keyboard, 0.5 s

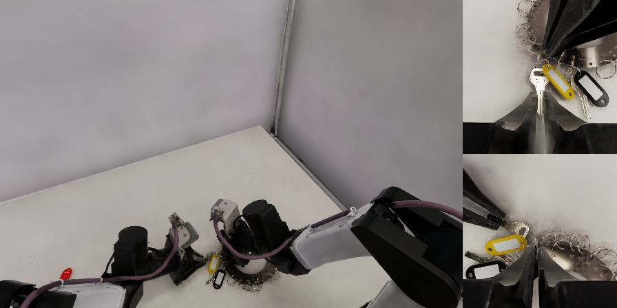R -17 684 403, -71 57 41, 50 1 87, 6. L -74 689 382, 81 33 49, 53 -3 -85, 6. Camera 714, 0 66 75, 100 0 0

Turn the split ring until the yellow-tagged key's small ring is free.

R> x6 L> r1 w1 x6
